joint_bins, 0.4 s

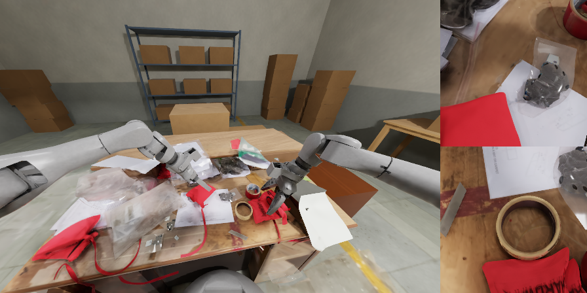R joints -18 -73 -37 -124 13 -46 73, 429 -199 146, 3 38 -93, 100 -8 0, 119. L joints -10 64 63 -116 -78 66 -4, 530 114 160, 28 -41 -87, -77 -63 5, 119. Base. Camera 48 22 679, 85 0 -52, 0 -100 0

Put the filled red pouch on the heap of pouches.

128 128 128 128 128 128 128 252 95 128 156 140 117 129 135 253 128 128 128
